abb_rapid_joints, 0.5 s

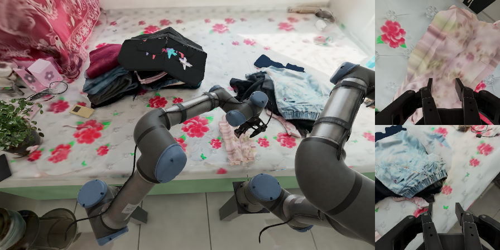R joints -131 -79 -98 -68 89 2, 297 -811 401, 31 -30 -90, -70 -72 0, 43. L joints -146 -135 -58 -77 90 89, 323 -356 103, 0 0 -100, -56 83 1, 44. Camera -186 -26 992, 55 -2 -84, -4 -100 0
T_ROB_R: MoveAbsJ [-131.0,-79.4,-97.8,-67.7,89.0,2.2], vmax, fine, tool0;
T_ROB_R: g_MoveTo 43.3;
T_ROB_L: MoveAbsJ [-146.4,-135.3,-57.9,-76.8,90.0,88.5], vmax, fine, tool0;
T_ROB_L: g_MoveTo 43.5;

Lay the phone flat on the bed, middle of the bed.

T_ROB_L: MoveAbsJ [-146.4,-134.1,-54.8,-80.8,89.9,88.6], vmax, fine, tool0;
T_ROB_L: g_MoveTo 87.6;
